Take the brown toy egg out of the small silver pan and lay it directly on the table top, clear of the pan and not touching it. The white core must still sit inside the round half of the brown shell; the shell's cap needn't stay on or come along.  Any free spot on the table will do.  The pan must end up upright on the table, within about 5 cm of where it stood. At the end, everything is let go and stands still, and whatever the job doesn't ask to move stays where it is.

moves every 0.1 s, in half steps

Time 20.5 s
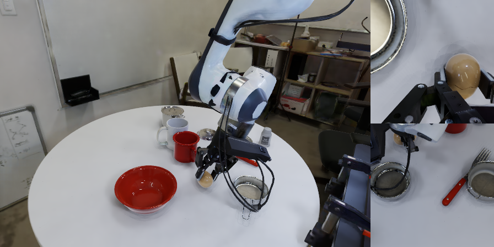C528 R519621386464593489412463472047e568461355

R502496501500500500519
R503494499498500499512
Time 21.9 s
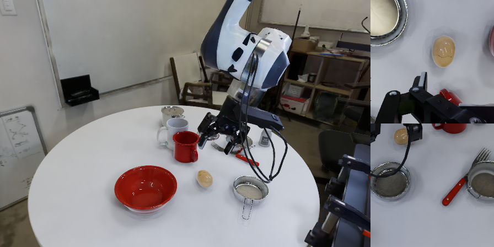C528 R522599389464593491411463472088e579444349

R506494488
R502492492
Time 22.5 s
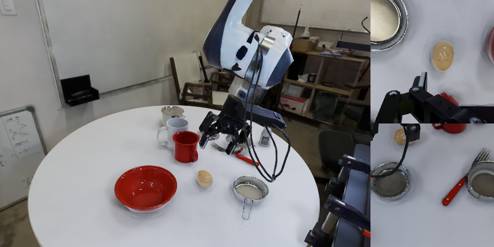C528 R523598388465593488411463472088e580442349

hold
hold
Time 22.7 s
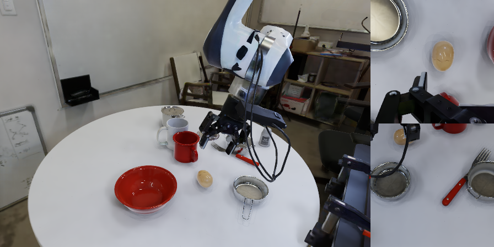C528 R523598388465593488412463472088e580442349

hold
hold
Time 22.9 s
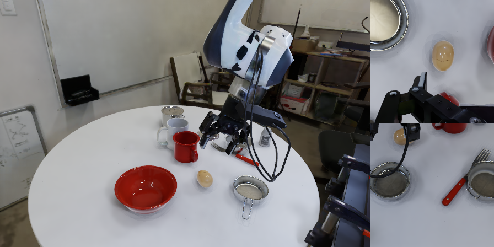C528 R523598388465593488411463472088e580442349

hold
hold
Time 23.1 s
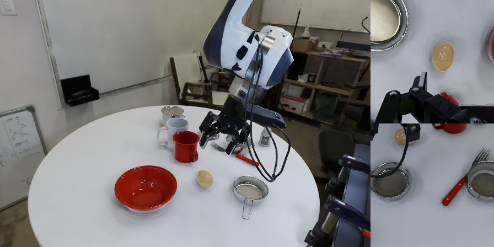C528 R523598388465593488411463472088e580442349

hold
hold
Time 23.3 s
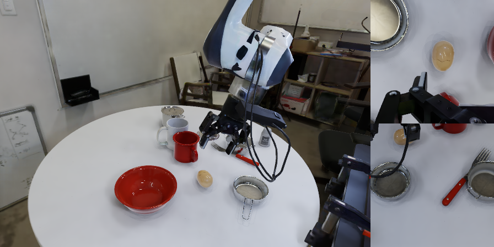C528 R523598388465593488411463472088e580442349

hold
hold
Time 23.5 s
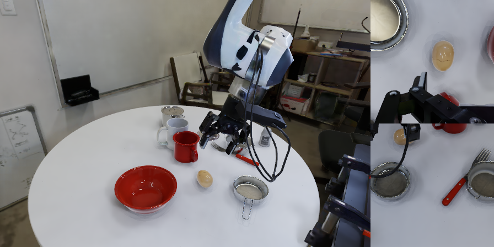C528 R523598388465593488411463472088e580442349

hold
hold
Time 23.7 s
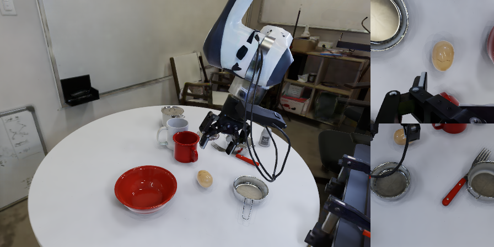C528 R523598388465593488411463472088e580442349

done
